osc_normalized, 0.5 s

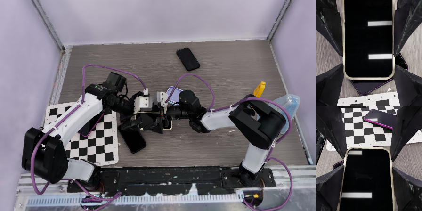R 215 85 120, 0 99 -13, 100 0 -1, 75. L 215 115 124, -2 -67 -74, -100 2 1, 75. Camera -202 12 948, 50 3 -86, -2 -100 -4

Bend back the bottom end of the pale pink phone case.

[-0.002, -0.008, 0.002, 0.078, 0.006, 0.006, -0.62, -0.006, 0.009, -0.042, -0.282, 0.006, -0.013, -0.33]
